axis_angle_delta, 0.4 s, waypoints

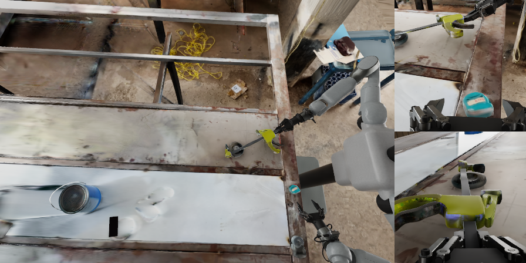R 426 -228 45, 80 44 -41, 45 -89 -7, 18. L 324 216 124, 14 -81 -57, -98 -18 0, 85. Camera 928 285 1343, 2 -36 -93, -100 -4 0

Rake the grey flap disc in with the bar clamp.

right position: 0.8 2.0 -0.8; rotation: -0.25 -0.20 0.95 3.2; gripper: 0.0
left position: 0.0 0.0 0.0; rotation: -0.20 0.24 -0.95 0.1; gripper: 8.6
